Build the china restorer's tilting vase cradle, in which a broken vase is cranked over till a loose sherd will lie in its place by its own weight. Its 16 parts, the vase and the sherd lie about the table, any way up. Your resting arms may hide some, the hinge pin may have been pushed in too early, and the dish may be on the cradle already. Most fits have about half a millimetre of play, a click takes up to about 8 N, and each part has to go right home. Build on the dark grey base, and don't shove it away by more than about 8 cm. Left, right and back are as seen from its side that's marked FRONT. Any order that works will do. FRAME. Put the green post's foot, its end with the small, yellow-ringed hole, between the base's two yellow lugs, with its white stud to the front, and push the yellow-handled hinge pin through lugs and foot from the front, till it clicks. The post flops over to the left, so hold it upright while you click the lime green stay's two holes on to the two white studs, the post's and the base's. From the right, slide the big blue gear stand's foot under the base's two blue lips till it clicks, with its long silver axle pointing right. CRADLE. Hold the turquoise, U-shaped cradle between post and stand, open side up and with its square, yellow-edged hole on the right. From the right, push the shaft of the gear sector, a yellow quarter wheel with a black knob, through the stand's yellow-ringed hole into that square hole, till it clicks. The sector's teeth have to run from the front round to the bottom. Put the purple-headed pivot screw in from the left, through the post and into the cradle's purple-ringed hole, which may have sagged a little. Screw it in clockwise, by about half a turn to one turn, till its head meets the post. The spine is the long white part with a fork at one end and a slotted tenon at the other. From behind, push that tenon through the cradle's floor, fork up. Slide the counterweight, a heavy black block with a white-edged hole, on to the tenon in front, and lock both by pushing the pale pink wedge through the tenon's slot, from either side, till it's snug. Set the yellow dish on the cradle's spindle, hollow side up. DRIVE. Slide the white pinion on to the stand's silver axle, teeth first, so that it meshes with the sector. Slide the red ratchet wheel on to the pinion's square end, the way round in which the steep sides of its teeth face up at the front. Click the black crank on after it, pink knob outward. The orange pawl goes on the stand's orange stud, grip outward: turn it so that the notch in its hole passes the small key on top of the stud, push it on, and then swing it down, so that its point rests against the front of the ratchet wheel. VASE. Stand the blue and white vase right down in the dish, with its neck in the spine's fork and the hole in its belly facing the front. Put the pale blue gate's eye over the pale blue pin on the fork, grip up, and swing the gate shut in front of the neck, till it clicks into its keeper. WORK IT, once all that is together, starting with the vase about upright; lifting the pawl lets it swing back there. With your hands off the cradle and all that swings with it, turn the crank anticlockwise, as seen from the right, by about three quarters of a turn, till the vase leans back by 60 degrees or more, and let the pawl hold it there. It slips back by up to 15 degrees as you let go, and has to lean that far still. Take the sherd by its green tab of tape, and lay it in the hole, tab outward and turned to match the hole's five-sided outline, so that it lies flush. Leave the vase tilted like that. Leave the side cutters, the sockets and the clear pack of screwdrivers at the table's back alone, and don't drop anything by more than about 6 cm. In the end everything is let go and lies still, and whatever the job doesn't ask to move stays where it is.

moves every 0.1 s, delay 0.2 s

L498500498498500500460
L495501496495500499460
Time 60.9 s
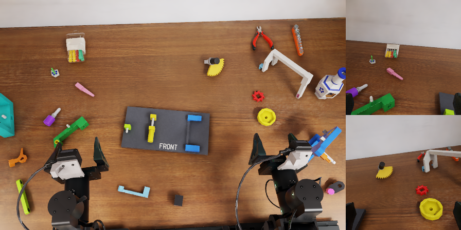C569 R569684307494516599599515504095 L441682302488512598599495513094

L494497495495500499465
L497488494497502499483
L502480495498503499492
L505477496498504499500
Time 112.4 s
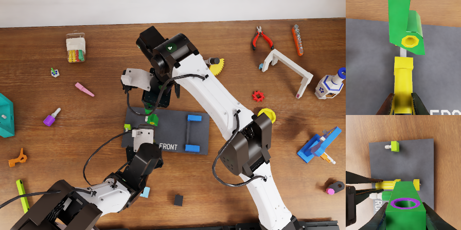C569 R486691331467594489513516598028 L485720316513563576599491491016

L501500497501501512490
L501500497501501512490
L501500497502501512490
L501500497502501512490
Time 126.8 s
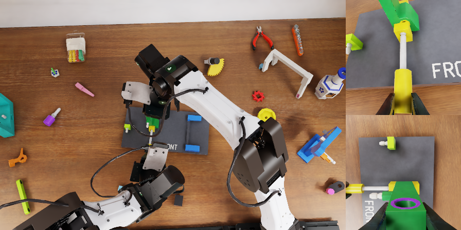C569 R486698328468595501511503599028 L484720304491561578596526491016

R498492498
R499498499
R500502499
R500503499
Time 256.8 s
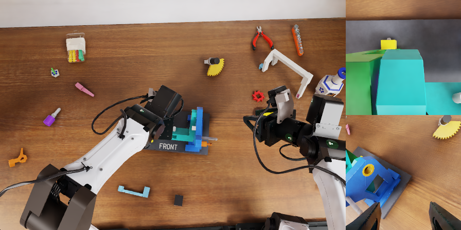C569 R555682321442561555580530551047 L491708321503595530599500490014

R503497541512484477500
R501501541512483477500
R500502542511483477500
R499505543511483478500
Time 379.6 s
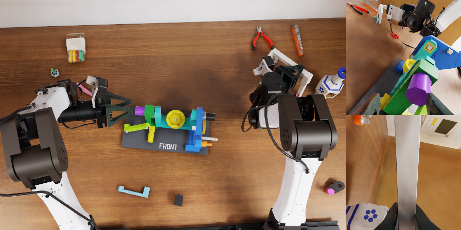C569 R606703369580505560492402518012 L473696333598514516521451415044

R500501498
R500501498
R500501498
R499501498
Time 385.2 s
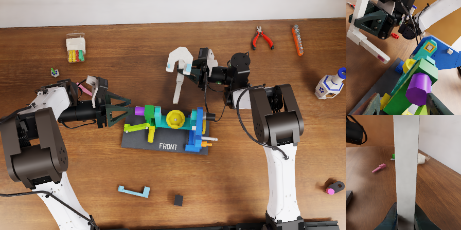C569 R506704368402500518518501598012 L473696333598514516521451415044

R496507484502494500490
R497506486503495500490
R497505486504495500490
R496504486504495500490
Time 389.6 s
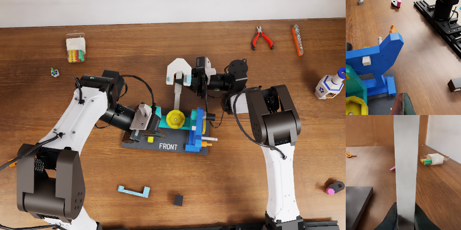C569 R504706361400499508508501600012 L498686305583549474469502405000

L483518499515502525500
L481516505516499525500
L479514508516497525500
L477511512516494524500
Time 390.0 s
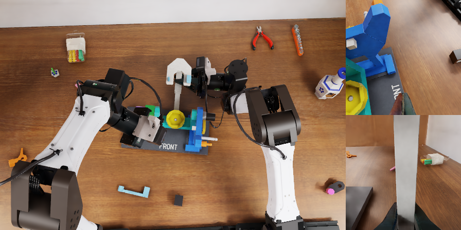C569 R504706361400499508508501600012 L496690305568570480463510408000

L476509514516492523500
L475506517517490522500
L474503518517489522500
L474499518516488520500
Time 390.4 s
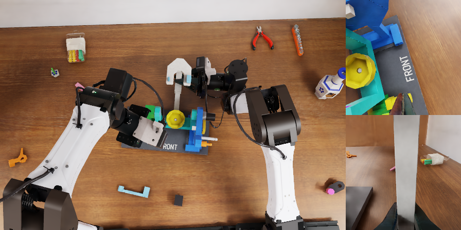C569 R504706361400499508508501600012 L490693309552585497463520409000

L475497518515487518500
L475495518515487516500
L476493518515486515500
L475490518516485514500
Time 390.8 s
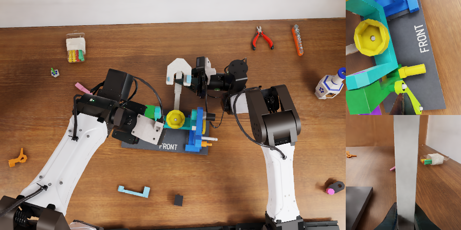C569 R504706361400499508508501600012 L484693316536592517468530410000

L474487519517484514500
L473484519518482514500
L472481519519482513500
L472479518520481512500
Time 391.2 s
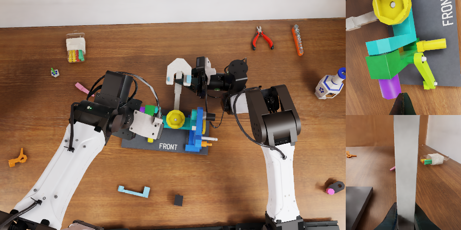C569 R504706361400499508508501600012 L478689322522591537474541413000

L472478516520480511500
L474476514521479510500
L474475512521479509500
L474474510521478507500
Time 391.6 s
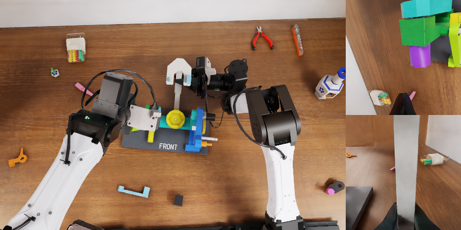C569 R504706361400499508508501600012 L473683329507582557483557420000

L474474508521478506500
L477474505522478504500
L478475502522479503500
L481477498522479501500
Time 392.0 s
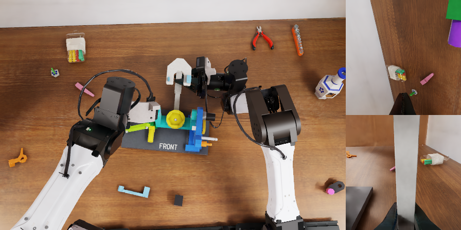C569 R504706361400499508508501600012 L468676333492567574492573432000

L484479495523480500500
L491487491523482497500
L497494487523483495500
L501504484517488496500
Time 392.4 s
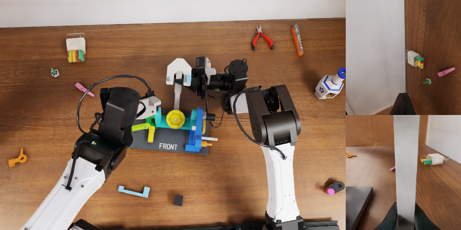C569 R504706361400499508508501600012 L467669335481548586502588452000

L501510484510492497500
L500510486507494498500
L501505489507496497500
L500504491506496497500
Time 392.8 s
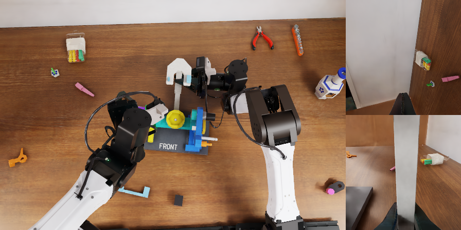C569 R504706361400499508508501600012 L470672331477534591507594466000

L499503492504497498500
L499502493504497498500
L500502493504497497500
L500503493504497497500
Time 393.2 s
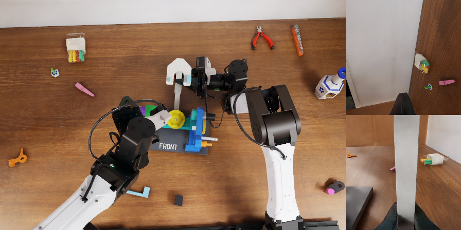C569 R504706361400499508508501600012 L473674330479531593509595470000

L500504493504497498500
L498503495503497498500
L495502496502496499500
L494501497502496499500
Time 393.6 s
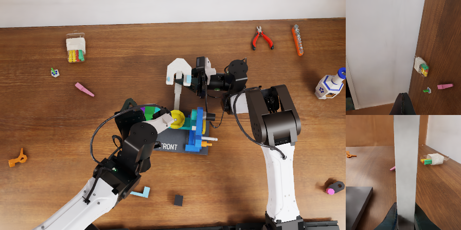C569 R504706361400499508508501600012 L475675328481529594510595472000

L494500497502496499500
L495500497502496499500
L495500497502496499500
L496500498501497500500
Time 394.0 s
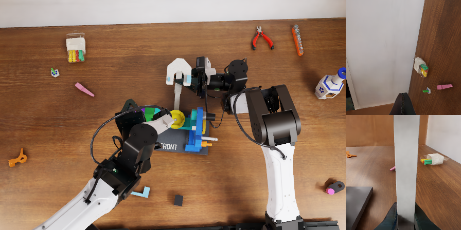C569 R504706361400499508508501600012 L475675328481529594510596473000

L497499498
L498499499
hold
hold
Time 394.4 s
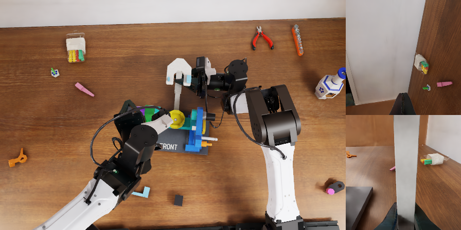C569 R504706361400499508508501600012 L474675328478528593511596474000

hold
L509510494501504499500
L518521488501508498500
L524530484500511499500
L519525489499509500500
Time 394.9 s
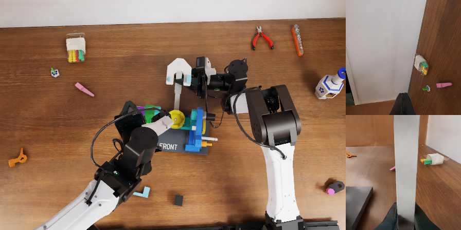C569 R504706361400499508508501600012 L475677327480527594512596475000

L519528487498510501500
L521531484498512501500
L525537481497514501500
L519531486496512502500
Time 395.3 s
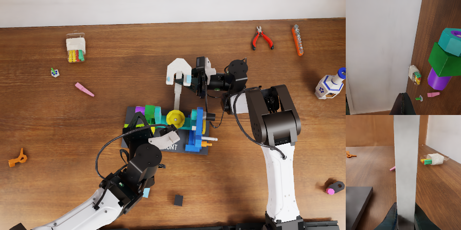C569 R504706361400499508508501600012 L481684321489524596513596477000

L519531486496513502500
L521532484498514501500
L525540481497517503500
L519535484496514505500
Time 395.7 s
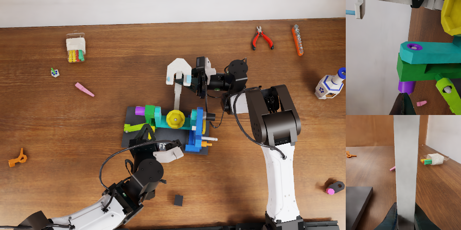C569 R504706361400499508508501600012 L486692316500524597512596476000

L516534498495510507500
L515530510496507505500
L514531514496506506500
L514523516497505504500
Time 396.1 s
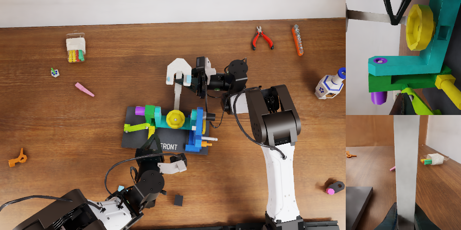C569 R504706361400499508508501600012 L491703312510526596508596473000

L514511514499505502500
L512508513500504501500
L511508513500504501500
L510510513499503502500
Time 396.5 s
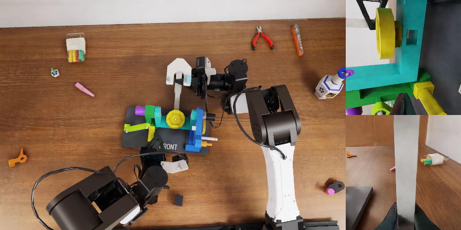C569 R504706361400499508508501600012 L492711315511530595503595469000

L509509512500503502500
L509507512500503501500
L509508511500503501500
L509508511
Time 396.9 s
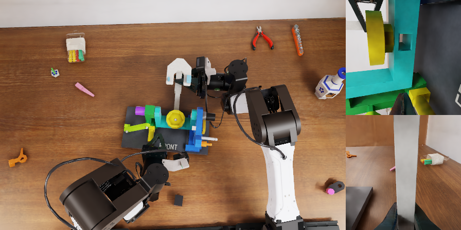C569 R504706361400499508508501600012 L493714317511531594502595469000

L509507511
L507506510
L507503508
L507501507
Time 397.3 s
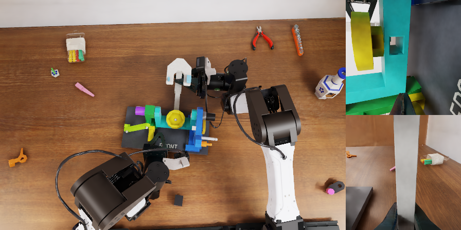C569 R504706361400499508508501600012 L493716318511531594502595468000

L507501507
L507501507
L507501507
L506501505
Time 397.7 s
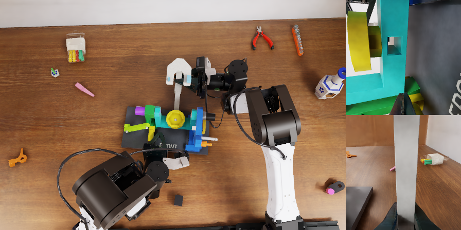C569 R504706361400499508508501600012 L494716319512531594502595468000

L504500503
L502500502
hold
hold
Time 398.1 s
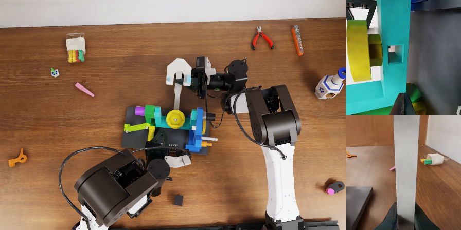C569 R504706361400499508508501600012 L495716320514531594501595469000

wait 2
L500500502
L500500504
L500500505
L500501505
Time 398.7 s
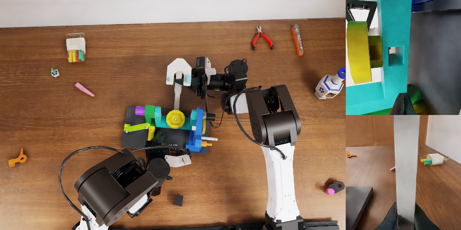C569 R504706361400499508508501600012 L495716321514531594501595469000

L501502505
L501502505498500501500
L501502502
hold
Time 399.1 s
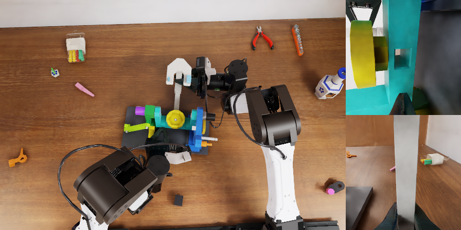C569 R504706361400499508508501600012 L496716323513530594502595469000

L501497500
L501497500
L500497500
L501496501
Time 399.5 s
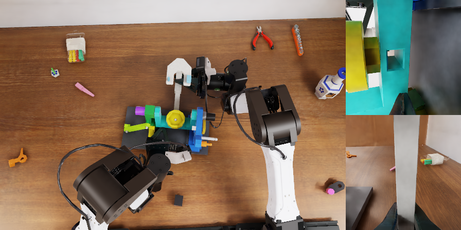C569 R504706361400499508508501600012 L495717323513532594500595468000

L501496501
L500496501
L500497501
L500498500
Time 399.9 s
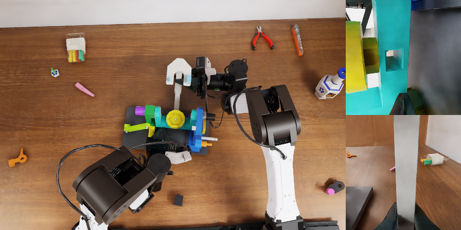C569 R504706361400499508508501600012 L496717323513532594500595467000

hold
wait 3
R501501498
R501501496500501499490
R500501494
